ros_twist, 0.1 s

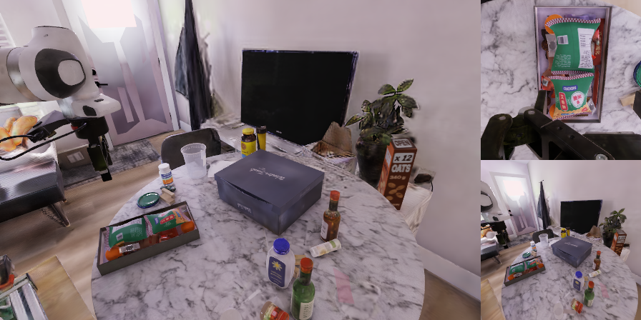R 327 220 275, 0 0 -100, 42 91 0, 88. Camera 150 -427 588, 66 59 -47, 64 -76 -6

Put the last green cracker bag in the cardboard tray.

twist: {linear: {x: 0.000, y: 0.000, z: 0.000}, angular: {x: 0.00, y: 0.00, z: 0.00}}
gripper: {position: 0.088}
